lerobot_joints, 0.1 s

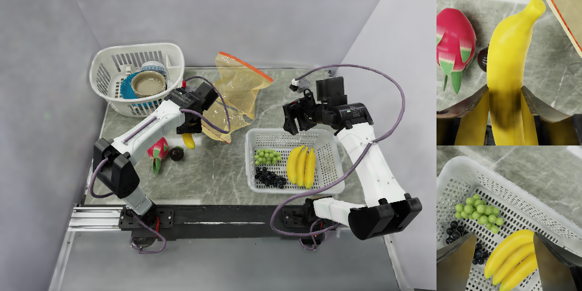R joints 11 69 74 -56 -14 -15, 277 -219 240, 56 35 -75, 52 -85 -1, 62. L joints -39 93 87 -71 -27 -42, 280 154 182, 45 23 -87, 16 -97 -17, 33. Camera -173 44 923, 47 -1 -88, 0 -100 1
{"right_j1.pos": 10.7, "right_j2.pos": 68.6, "right_j3.pos": 73.8, "right_j4.pos": -55.8, "right_j5.pos": -13.7, "right_j6.pos": -15.1, "right_grip.pos": 71, "left_j1.pos": -38.9, "left_j2.pos": 93.0, "left_j3.pos": 87.4, "left_j4.pos": -71.1, "left_j5.pos": -27.4, "left_j6.pos": -42.1, "left_grip.pos": 38}

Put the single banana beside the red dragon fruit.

{"right_j1.pos": 10.7, "right_j2.pos": 68.6, "right_j3.pos": 73.8, "right_j4.pos": -55.8, "right_j5.pos": -13.7, "right_j6.pos": -15.1, "right_grip.pos": 72, "left_j1.pos": -32.4, "left_j2.pos": 85.8, "left_j3.pos": 80.1, "left_j4.pos": -67.4, "left_j5.pos": -24.3, "left_j6.pos": -32.2, "left_grip.pos": 0}
